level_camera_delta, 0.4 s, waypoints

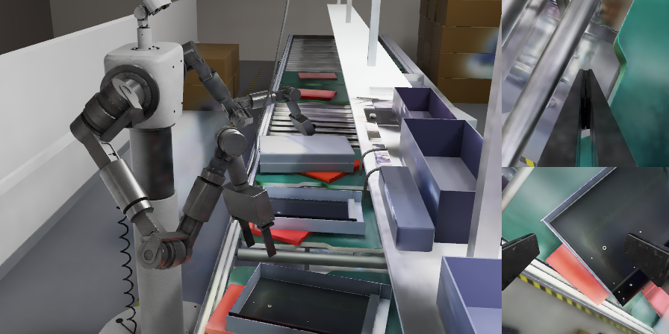R 25 720 1357, 27 96 -1, 53 -16 -83, 94. L 307 863 2682, 46 88 16, 32 0 -95, 0. Camera 872, 0 34 94, 100 0 0

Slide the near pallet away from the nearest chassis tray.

R500500500500500500499 L496502477499500501500
